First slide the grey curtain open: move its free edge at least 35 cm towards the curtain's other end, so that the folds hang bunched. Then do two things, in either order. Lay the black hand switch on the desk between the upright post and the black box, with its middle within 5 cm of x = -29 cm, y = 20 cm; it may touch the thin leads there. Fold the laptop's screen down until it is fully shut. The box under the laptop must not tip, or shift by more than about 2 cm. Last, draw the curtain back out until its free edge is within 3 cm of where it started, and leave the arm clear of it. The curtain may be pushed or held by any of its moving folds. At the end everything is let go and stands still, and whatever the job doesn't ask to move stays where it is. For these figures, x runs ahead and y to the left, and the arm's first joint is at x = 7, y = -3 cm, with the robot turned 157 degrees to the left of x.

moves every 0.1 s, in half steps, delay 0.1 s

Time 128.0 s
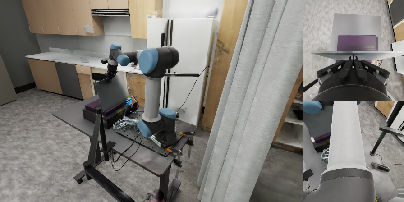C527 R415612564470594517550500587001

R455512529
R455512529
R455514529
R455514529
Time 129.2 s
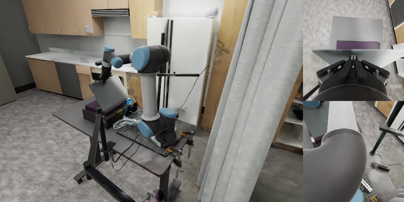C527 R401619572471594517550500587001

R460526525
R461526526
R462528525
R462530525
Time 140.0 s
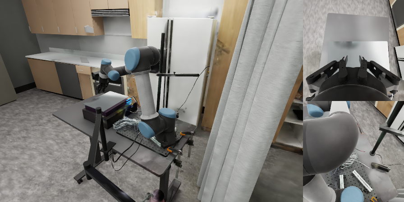C527 R391641578469593519550499586049

R540444475500500500514
R525466485
R513484493
R506494497
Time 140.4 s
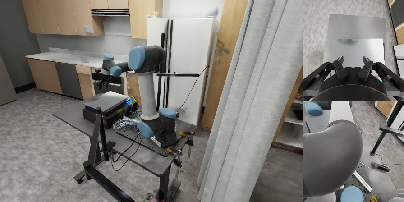C527 R397633574469593519550499586070

hold
R497504503
R496506504
R496506504
R496506504
R497504503
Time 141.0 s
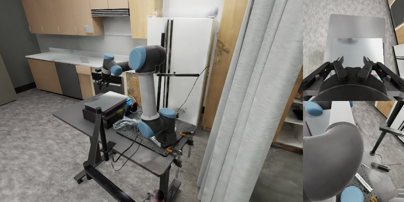C527 R398632574469593519550499586070

R497502503
hold
hold
hold
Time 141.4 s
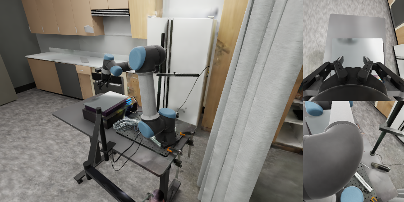C527 R398632574469593519550499586070

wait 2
R511502503499504499500
R543506513499516499500
R593512527497534497500
R655520540494556497500
R716530545494580497500
R771542543493602496500
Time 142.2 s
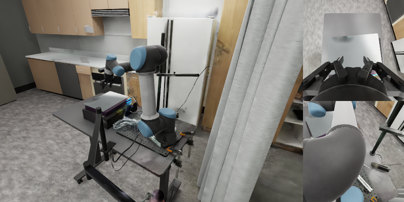C527 R407634578473594521560500580070

R726536530494584497500
R755546513494598497500
R780558493497610497500
R727550487497590497500
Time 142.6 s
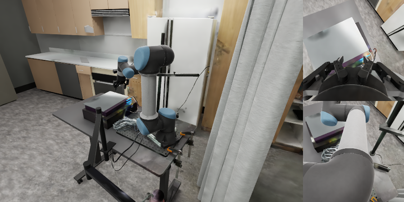C527 R436639582483595527586501551070

R755564464499606499500
R771578435500616497500
R716566441501594499500
R731580416501608499500
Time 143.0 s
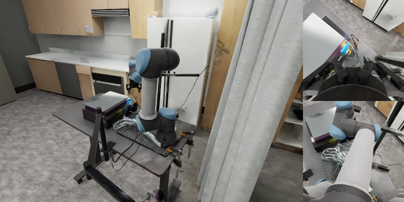C527 R467646579497595530600500510070

R729592392503614497500
R680576409503592497500
R681588388504600498500
R669594377506600497500
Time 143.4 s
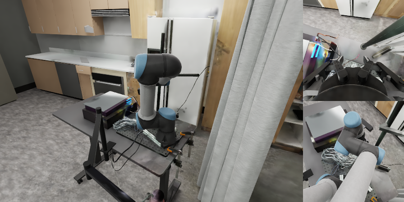C527 R493655569511595529594499467070

R661600366507604496500
R644598366507600496500
R616588381507586496500
R583568407506564497500
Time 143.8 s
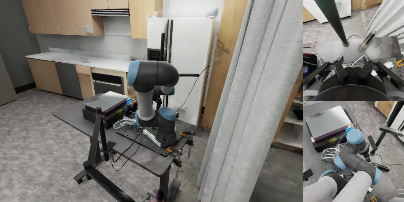C527 R513667554524594524573499432070

R552546436504542498500
R529526461501524499500
R515514478501512499500
R505508489501506499500
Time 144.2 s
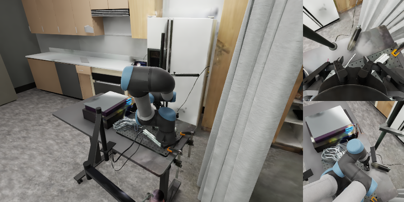C527 R521673546529594520557500418070

R504504493
R501504496
R500502497
hold
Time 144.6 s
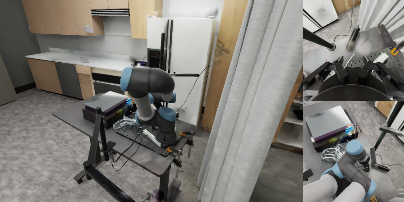C527 R521673545530593520555500417070

hold
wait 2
R506502508497504503500
R525510529495516509500
R552524555490530516500
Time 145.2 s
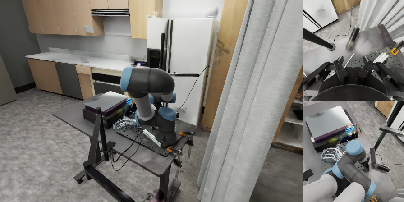C527 R521674545530593520555500416070

R586540581489546523500
R611556595487556529500
R621566593488558530500
R608562575491550524500
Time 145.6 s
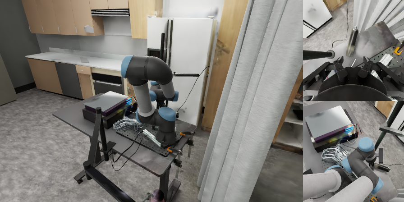C527 R529678553525596511541500409070

R581546552493534519500
R550530531497522511500
R529516516499512507500
R516508510500506503500
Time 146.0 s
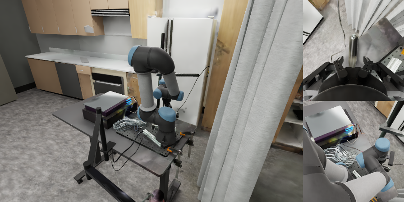C527 R540684560518598504525500403070

R509504505
R504502504
R503500503
hold
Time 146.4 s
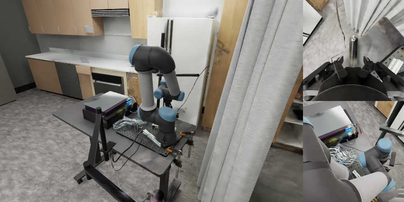C527 R541685560517598504523500403070

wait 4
R500510500
R501518501
R503526503
R504532501
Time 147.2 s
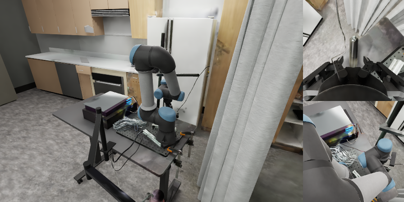C527 R542685561517598504523500403070

R503532500
R503532500
R503528500
R501526499
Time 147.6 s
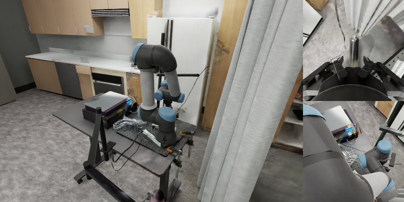C527 R542689561517598504523500403070

R501524499
R501522499499502501500
R501520499
R501520499
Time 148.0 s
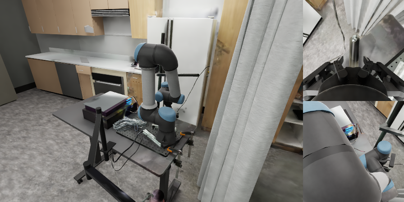C527 R542691562517598504523500403070

R501518499
R501516499
R500516497
R500514497
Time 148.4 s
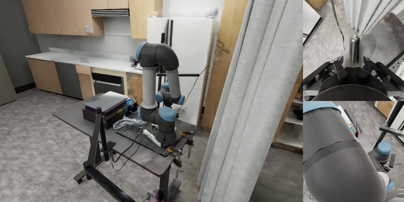C527 R543693562517599504522500403070

R500512497
R500512497
R500512497
R500512497
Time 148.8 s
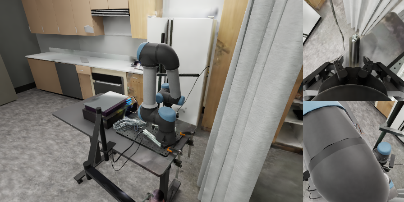C527 R543694562517599504522500402070

R500512497
R500510497
R500510497
R500510497
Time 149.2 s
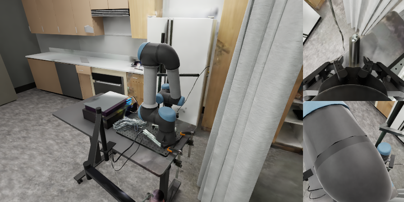C527 R543695562517599504522500402070

R500510497
R499510499
R499508499
R499508499
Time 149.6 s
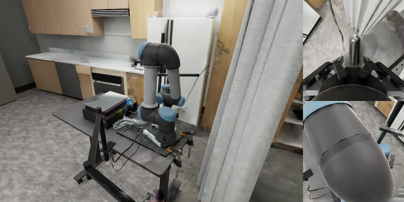C527 R543696562517599504522500402070

R500506497
R500504497
R498504496
R497502497
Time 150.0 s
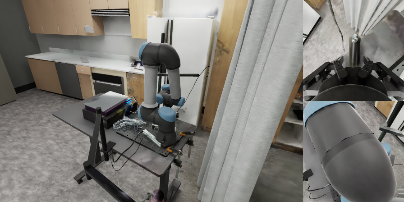C527 R543697562517599504522500402070

R497502497
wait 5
R500500500500500500460
R500500500500500500460
R500500500500500500460
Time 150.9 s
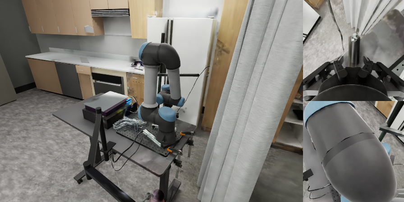C527 R543697562517599504522500403069

R500500500500500500460
R500500500500500500460
R500500500500500500461
R500500500500500500463
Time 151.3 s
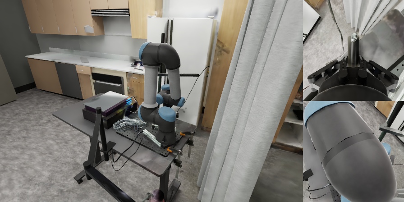C527 R543697562517599504522500403037

R500500500500500500463
R500500500500500500463
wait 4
R499478499
R494456497
R478434488500502500490
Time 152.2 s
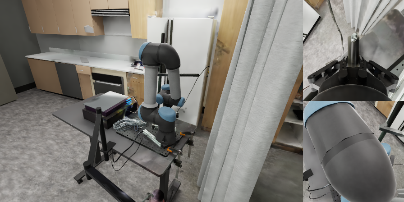C527 R543697562516599503522500403037

R461416480
R441402469501504499490
R427392461501506499490
R417386457501506499490
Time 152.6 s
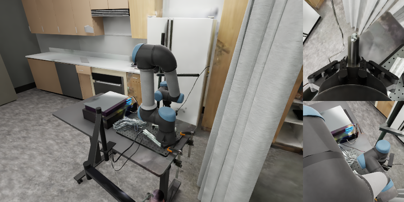C527 R539688559516599503522499402037

R413384453501506499490
R433410464
R453436474
R474462487
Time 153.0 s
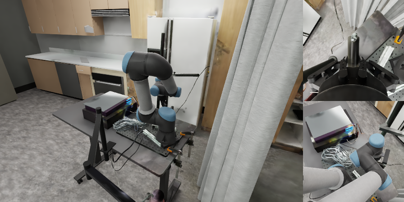C527 R529676554516599503519499402037

R489478495
R496488499
R499492501
R501494501
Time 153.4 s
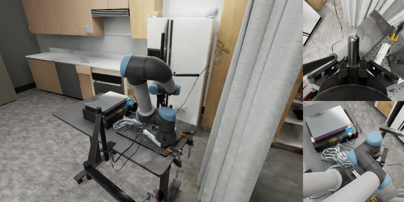C527 R526673553517599503519499402037

R501496501
hold
hold
hold
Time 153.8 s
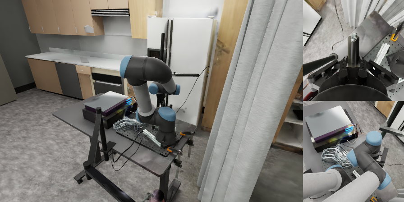C527 R526672553517598503519500402037

hold
R490502504
R478500509500498500490
R468500514
R459500517500494500490
R455500518
R454500517500494500490
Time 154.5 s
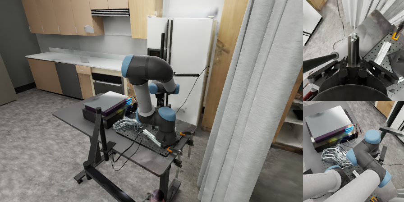C527 R523672554517598503520500402037

R454500517500494500490
R454500517500494500490
R452500515500494500490
R452500515499494501490
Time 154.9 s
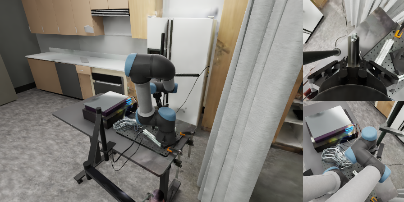C527 R518671556517598504522500402037

R452500515499494501490
R452500515499494501490
R451500514
R451500514500494500490
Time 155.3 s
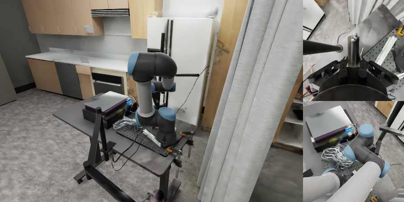C527 R512671558517599504525500403037

R451500514
R451500514500494500490
R449502515500494500490
R449502515500494500490
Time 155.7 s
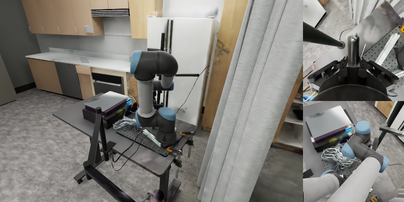C527 R507671560516599505527500404037

R451502517500494500490
R451500517500494500490
R452500515500494500490
R455502518500490500490
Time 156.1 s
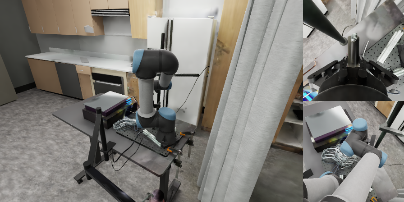C527 R501671562516599505529500404037

R457506522500486500490
R458508527500484500490
R461510529500482500490
R461510532499480499490
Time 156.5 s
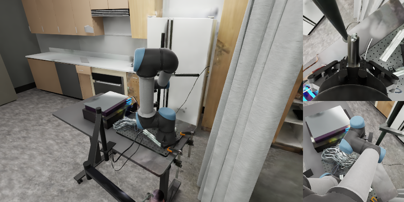C527 R496671564516599506534501406037

R463510531497480500490
R468512533497476500490
R474514536500474500490
R478516540500472500490
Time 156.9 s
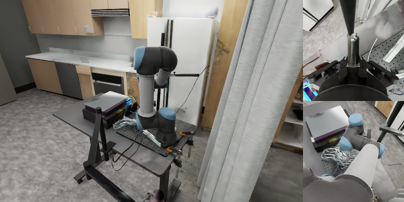C527 R492672568516599507541500409037

R481518543500470500490
R487516534500476500490
R490518534500474500490
R492520534500474500490
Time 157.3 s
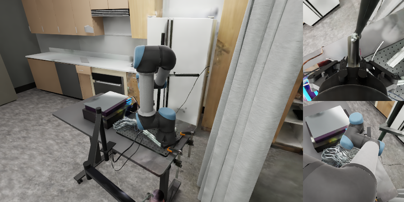C527 R490674573515598509551500414037

R495522537499470501490
R495524540499468501490
R497528538499470501490
R498532537500472500490
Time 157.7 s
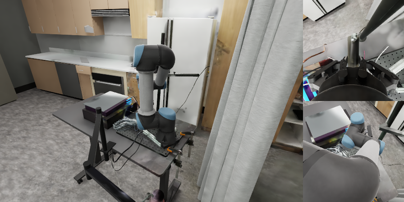C527 R489676578513599511561500421037

R498536534500474500490
R498538534500476500490
R498540531500476500490
R499532524499482499490
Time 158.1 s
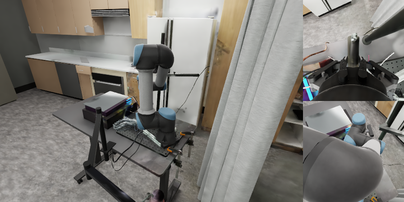C527 R489680582512598512570500428037

R499532518499486499490
R499534513499490499490
R500534508499494501490
R502536507
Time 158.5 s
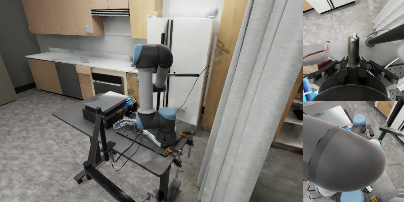C527 R489684584512598513574500433037

R502534504499496501490
R500534503
R501532501
R500530500
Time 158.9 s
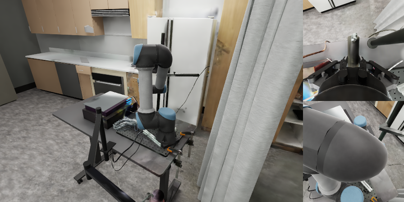C527 R489687586511598513575500434037

R501528499
R500526497
R501524496
R501522496
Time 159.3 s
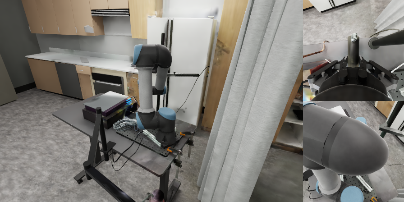C527 R489690586511598513575500434037

R501520496
R501518496
R501516496
R501516496
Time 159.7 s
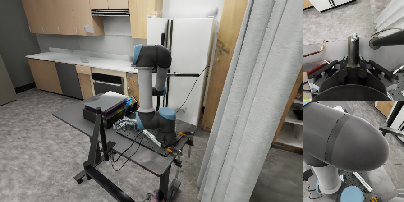C527 R489692586511598513575500434037

R501516496500498500490
R501514496
R501514496
R501514496
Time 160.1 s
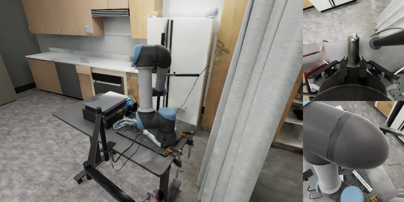C527 R489693586511598514576501435037

R500514494
R500514494
R500514494
R501514496
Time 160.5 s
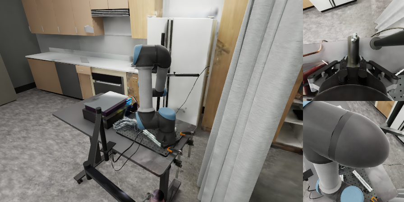C527 R489694586511598514576501435037

R501514496
R500514497
R501512496
R500508494
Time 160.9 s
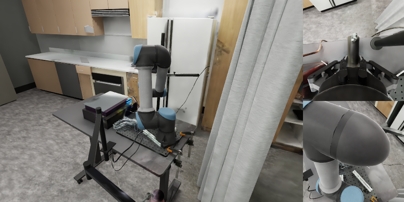C527 R489695586511598514576501435037

R500506494
R500506494
R500506494
R498506496
R500504497
hold
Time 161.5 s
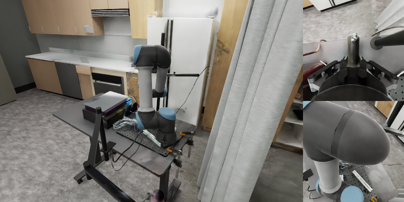C527 R489696586511598514576500435037

hold
hold
R500500500499500499519
R500500500499500499519
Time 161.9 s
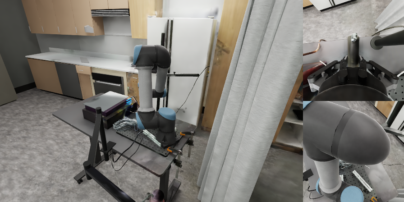C527 R489696586511598513576500435037

R500500500499500499519
R500500500500500500519
R500500500500500500513
hold
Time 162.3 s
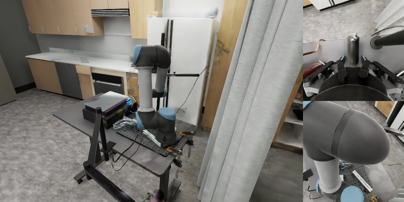C527 R489696586511599513576500435056

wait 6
R494454492
R491408483
R488370464500498500500
R484344447
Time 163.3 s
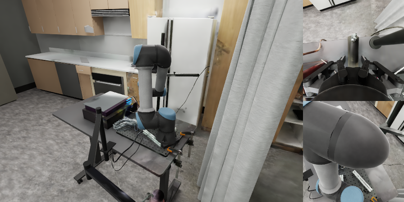C527 R489692585511599513576500435056

R487336424500494500500
R490372435
R492374424
R494374417500494500500
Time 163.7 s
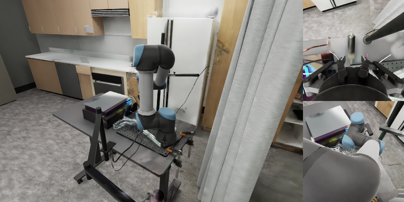C527 R487674578511599513577500436056

R493362405500494500500
R495352395500492500500
R496384417500494500500
R496380414500494500500
